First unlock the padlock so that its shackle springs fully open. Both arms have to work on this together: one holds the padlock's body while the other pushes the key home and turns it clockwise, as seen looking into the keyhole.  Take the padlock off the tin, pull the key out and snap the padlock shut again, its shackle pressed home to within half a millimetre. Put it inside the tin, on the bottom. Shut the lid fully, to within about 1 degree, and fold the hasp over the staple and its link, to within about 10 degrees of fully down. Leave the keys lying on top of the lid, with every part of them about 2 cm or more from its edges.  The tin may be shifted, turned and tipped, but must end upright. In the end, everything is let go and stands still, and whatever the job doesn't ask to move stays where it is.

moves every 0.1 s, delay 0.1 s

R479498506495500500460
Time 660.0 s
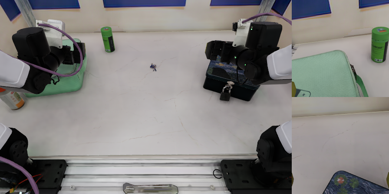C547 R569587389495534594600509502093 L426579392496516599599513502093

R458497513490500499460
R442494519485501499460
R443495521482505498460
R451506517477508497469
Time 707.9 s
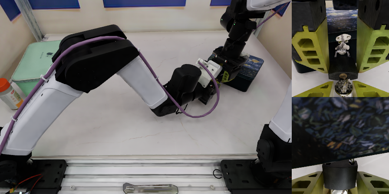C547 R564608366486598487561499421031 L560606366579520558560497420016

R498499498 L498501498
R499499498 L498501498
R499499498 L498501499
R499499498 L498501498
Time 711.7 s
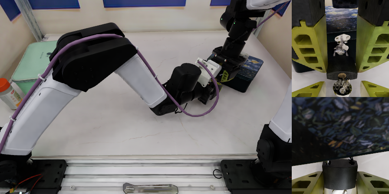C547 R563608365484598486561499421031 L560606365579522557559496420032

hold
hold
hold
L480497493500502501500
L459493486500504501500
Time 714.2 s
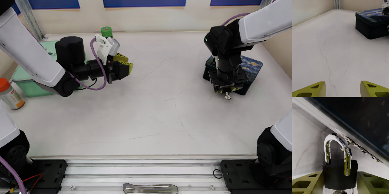C547 R573615360539589524592460500031 L486591374585520549550500414032

R508490515514480473490 L499505489496503501500
R507490515514482472490 L499502494497502501500
R506489514514483472490 L499501497
R506489514514484472490
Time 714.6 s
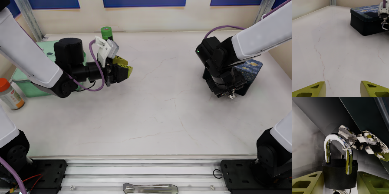C547 R576615361554575538578439511031 L485592372586522547548498412032

R505488514511483472490
R505487514507482472490
R505487514504481472490
R504486514503480471490
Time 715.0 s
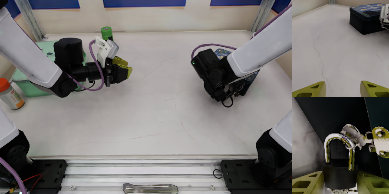C547 R578613362562558552557420520031 L485592371586523546548497412032

R502485514503478471490
R501485514502477472490
R498487513502483480490
R496489512501489488490
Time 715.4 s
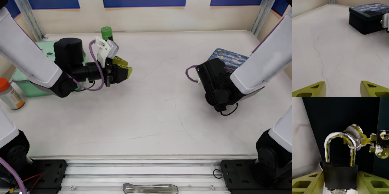C547 R580611364564541565530409529031 L485592371586523546548497412032

R494491511502494494490
R495492509503496498490
R496493508504498500490
R497494507504499501490
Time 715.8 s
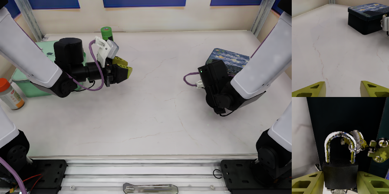C547 R579610365563539567522408533031 L485592371586523546548497412032

R496494507504499502490
R497496505504500502490
R497497504503500502490
R498497503
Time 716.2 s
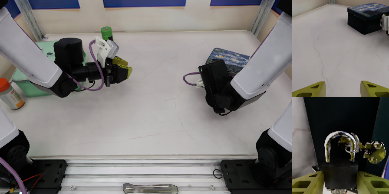C547 R579609366562538569522408531031 L485592371586523546548497412032

R499498503
R499498502
R499498502
R499498502
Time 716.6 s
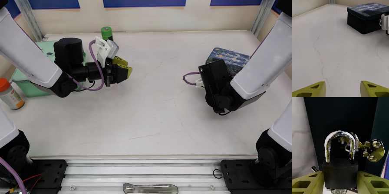C547 R578609366562538569522407531031 L485592371586523546548497412032

R499498502
R499498502
R499499502
R499499502
R499499502
R499499501
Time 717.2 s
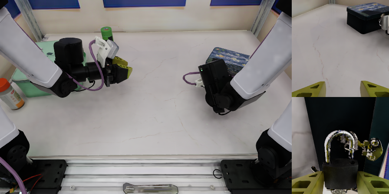C547 R578609366562538569522407530031 L485592371586523546548497412032

hold
hold
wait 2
R499499499
R497497498
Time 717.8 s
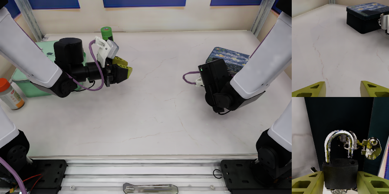C547 R578609366562538569523407530031 L485592371586523546548497412032

R497496497
R496496496
R498497496
R500498496
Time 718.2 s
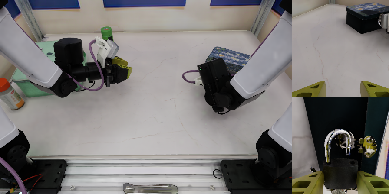C547 R577608367560538570525407528031 L485592371586523546548497412032

R502500495498501497490
R503500495497501496490
R503500495497501496490
R503500495498501497490
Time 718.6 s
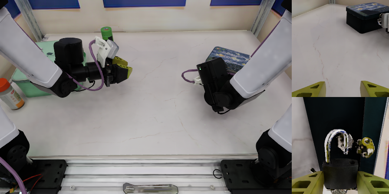C547 R577608366561538570525407529031 L485592372586523546548497412032

R502500496499501497490
R502500497
R502501498
R502501499
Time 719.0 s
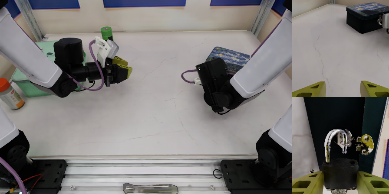C547 R577607366562537569523407529031 L485592372586523546548497412032

R501501499
R501501499
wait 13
R498501501
R496501503
R493501505
R491501506
R489501506
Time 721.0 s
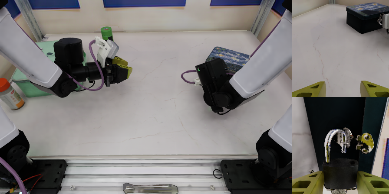C547 R576607366563536569522407529031 L485592372586523546548497412032

R488500505
R489500502
R489500499
R490500497
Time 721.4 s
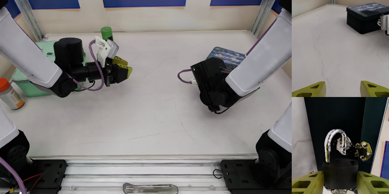C547 R573607366562536569521407530031 L485592372586523546548497412032

R492500498
R495499500
R496498501
R496498502
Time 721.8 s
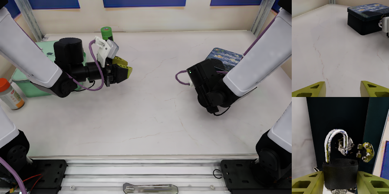C547 R573608365563537569521407531031 L485592372586523546548497412032

R496497503
R495497504
R496497504
R497497503
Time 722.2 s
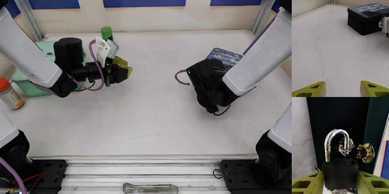C547 R572607366562537569522407530031 L485592372586523546548497412032

hold
hold
hold
hold
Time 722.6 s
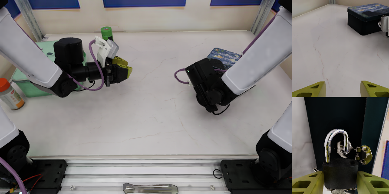C547 R572607366562537569523407530031 L485592372586523546548497412032

R498499502
R498500504
R496500506
R495501506
R496502504
R498504501
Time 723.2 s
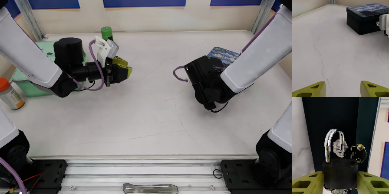C547 R570605368562536570524407527031 L485592372586522546548497412032

R501506499497500499490
R502507498497500498490
R502507498497500498490
R502506498
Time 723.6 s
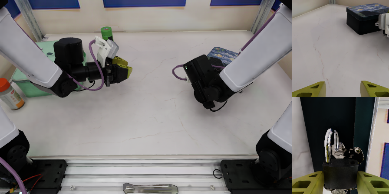C547 R570606368562537570524407528031 L485592372586522546548497412032

R502505499
R501504499
R501503499
hold
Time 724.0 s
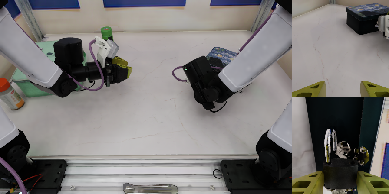C547 R570607368562537569523407530031 L485592372586522546548497412032

hold
hold
hold
hold
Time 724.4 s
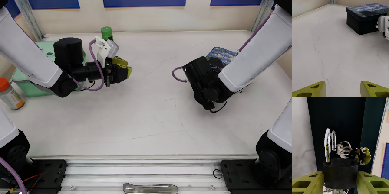C547 R570607368562537569523407530031 L485592372586522546548497412032

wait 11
R496496496
R493492492
R490486490502503505490
R489478492506508510490
R490471495511517520490
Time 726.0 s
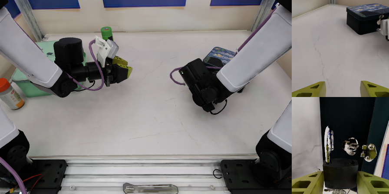C547 R567606366561540568525408532031 L485592372586522546548497412032

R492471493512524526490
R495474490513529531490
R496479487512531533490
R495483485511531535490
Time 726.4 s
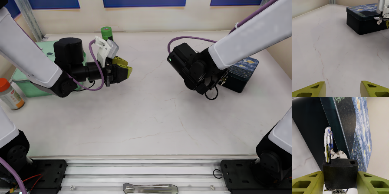C547 R563597368564547560555417507007 L485592372586522546548497412032

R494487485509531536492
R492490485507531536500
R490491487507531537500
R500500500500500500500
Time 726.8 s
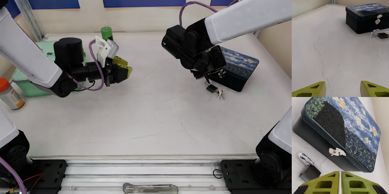C547 R558591368559561552579443477000 L485592372586522546548497412032

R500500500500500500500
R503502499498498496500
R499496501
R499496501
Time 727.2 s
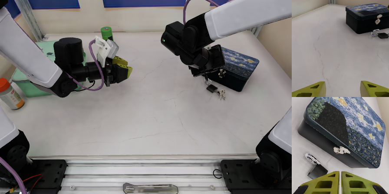C547 R558592368559561552579443478000 L485592372586522546548497412032

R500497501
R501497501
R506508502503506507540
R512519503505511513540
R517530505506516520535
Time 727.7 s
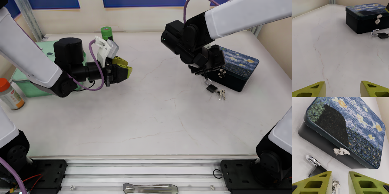C547 R560593369560563550580447471041 L485592372586522546548497412032

R518538505507518525511
R514538508509520531506
R511537510511521534500
R508532513513522537500
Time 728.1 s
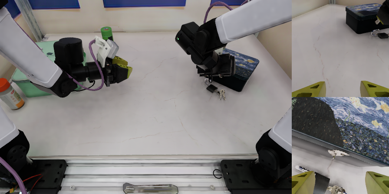C547 R567602370555571544581466453049 L485592372586522546548497412032

R505528515513522537500
R502519517510515529500
R501513518507508519500
R501510518504502512500
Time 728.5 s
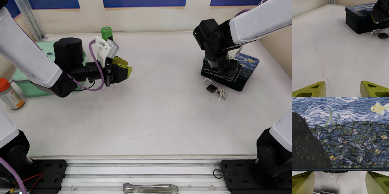C547 R572608373545579542575492435049 L485592372586522546548497412032

R503508518502500508500
R503503518502499506500
R501499518503497505500
R492495507503496504494
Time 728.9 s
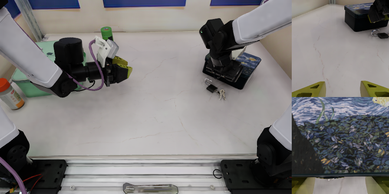C547 R575610376543580541573495432049 L485592372586522546548497412032

R483493496502496503494
R478490488498490503500
R476488481494483503500
R480487479488474503500
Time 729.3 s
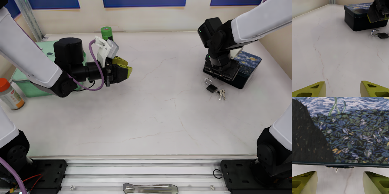C547 R571608376540581543577496437044 L485592372586522546548497412032

R483492477482466502500
R484499477477460501500
R485501478475457501500
R486499482476456502500
